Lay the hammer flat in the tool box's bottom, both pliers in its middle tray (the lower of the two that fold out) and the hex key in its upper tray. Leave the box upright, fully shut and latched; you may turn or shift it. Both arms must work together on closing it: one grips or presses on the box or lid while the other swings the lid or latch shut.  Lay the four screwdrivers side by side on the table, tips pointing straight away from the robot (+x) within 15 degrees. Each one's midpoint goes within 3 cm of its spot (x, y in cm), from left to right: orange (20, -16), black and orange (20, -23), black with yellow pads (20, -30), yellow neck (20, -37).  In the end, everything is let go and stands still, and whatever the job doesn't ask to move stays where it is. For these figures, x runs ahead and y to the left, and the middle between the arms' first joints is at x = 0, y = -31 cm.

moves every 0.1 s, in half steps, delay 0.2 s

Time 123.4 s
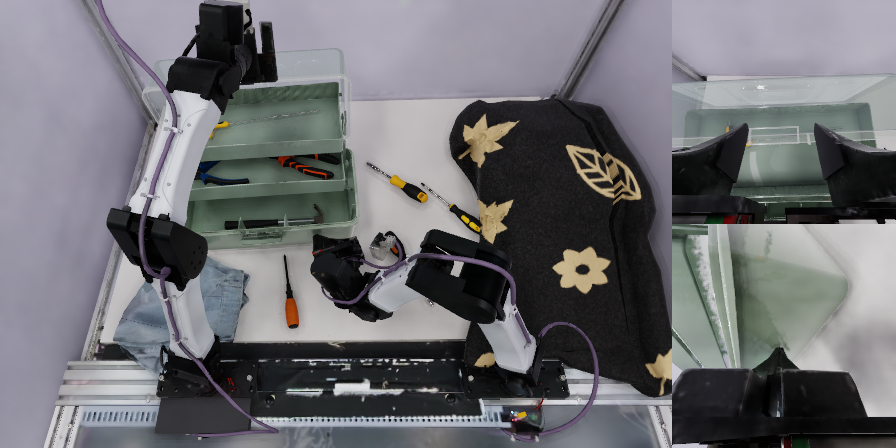C560 R480724372482530594525593474000 L448648426494546589600503506079

L492556503483498497500
L492544503486498498500
L492536503489498498500
L492536503489498498500
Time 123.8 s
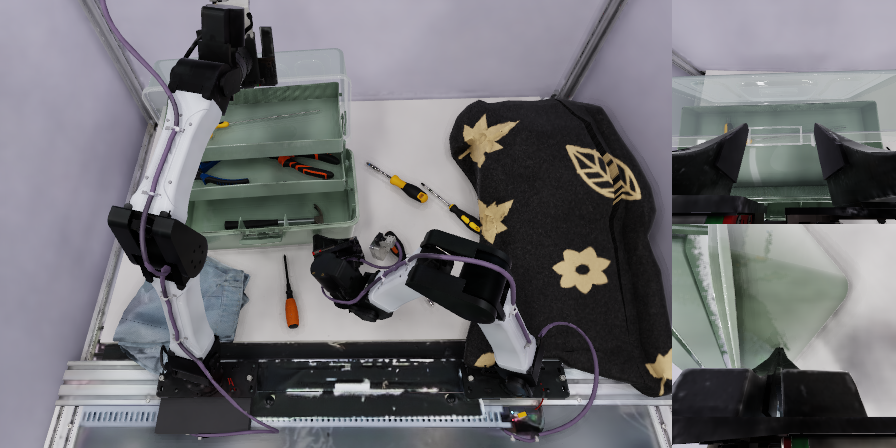C560 R480724372482530594525593474000 L447651426493548587600503507079

L492536503489498498500
L492536503489498498500
L494534502488498501500
L496530501490500500500
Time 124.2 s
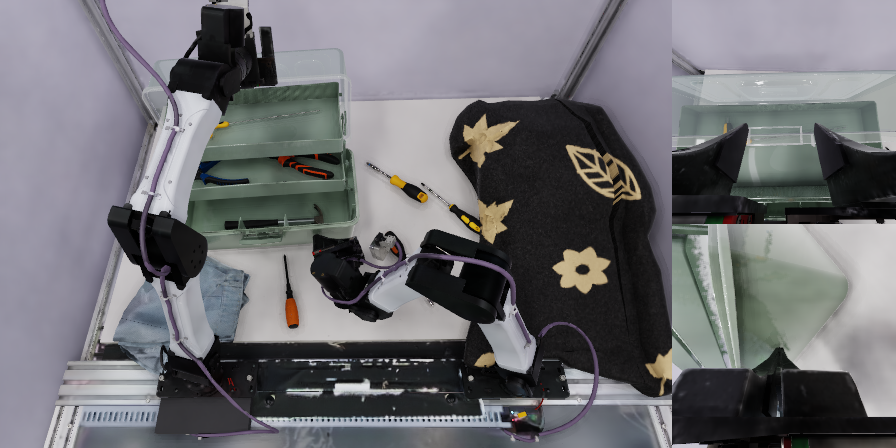C560 R480724372482530594525593474000 L447652427493548587600502507079

L499522498491500501500
L501522494491500501500
L501520494491500501500
L501520494491500501500
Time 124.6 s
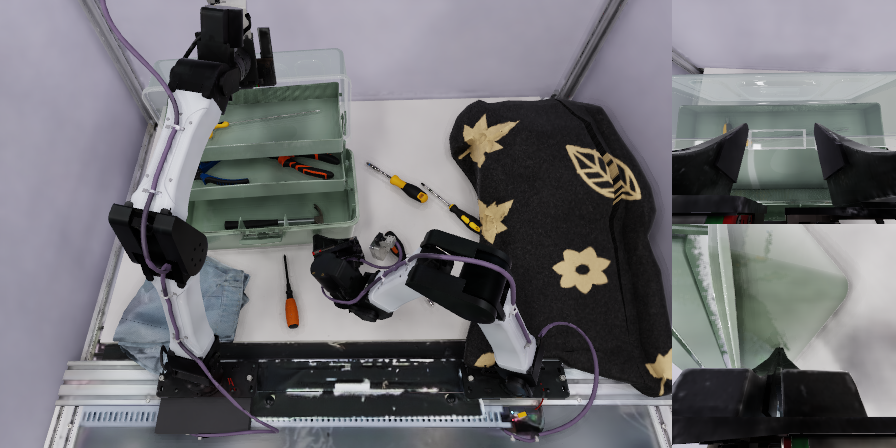C560 R480724372482530594525593474000 L446653427493549587600501508079

L501520494491500501500
L501520494491500501500
L500518493493500500500
L500516493493500500500
L499516491493500500460
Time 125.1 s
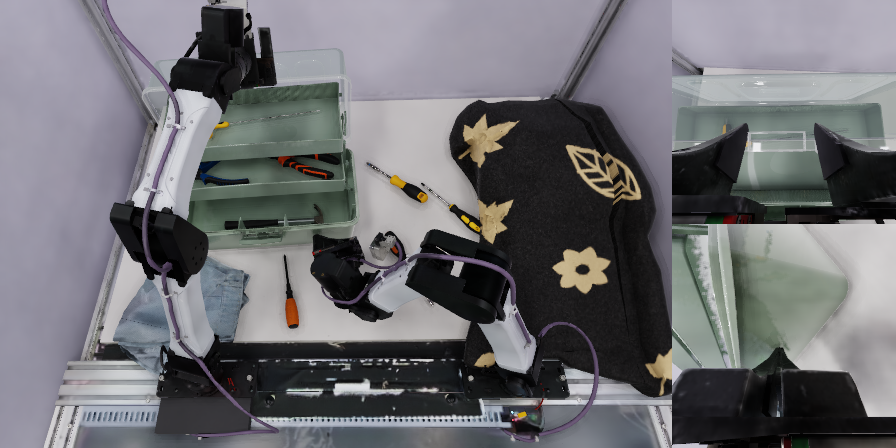C560 R480724372482530594525593474000 L446653428493549587600502508079

L499516491493500500460
L501516492493502500460
L506516491493504500460
L508516490493504500460
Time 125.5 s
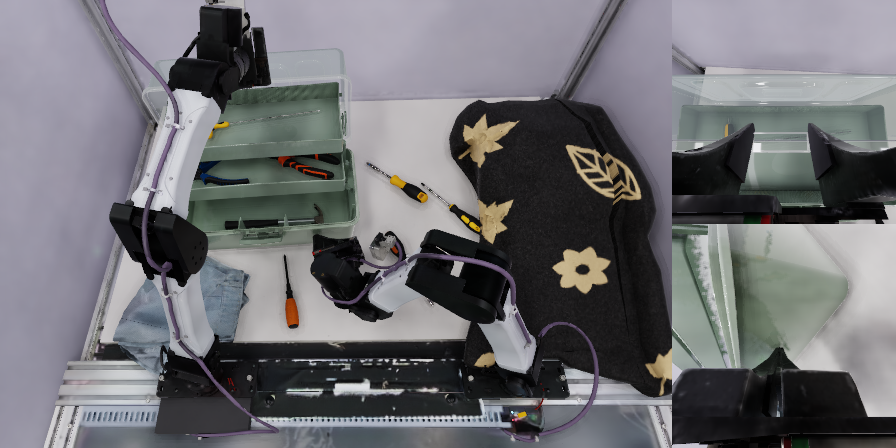C560 R480724372482530594525593474000 L445653428491549586600502509064

L508516490493504500460
L508516490493504500490
L508516490493504500490
L508516490493504500490
L508516490493504500490
L508516490493504500490
L508516490493504500490
L508516490493504500490
L508516490493504500490
L508510455491502501490
L506502422488502501490
L507508392487502502490
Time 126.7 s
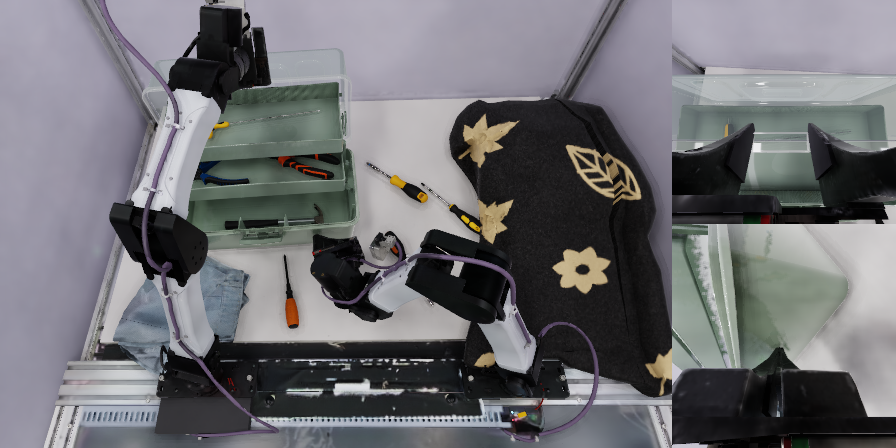C560 R480723372482530594525593474000 L445653428491549587600501509064

L503512373486500500490
L504522370488498501490
L506528381493498500490
L504536392
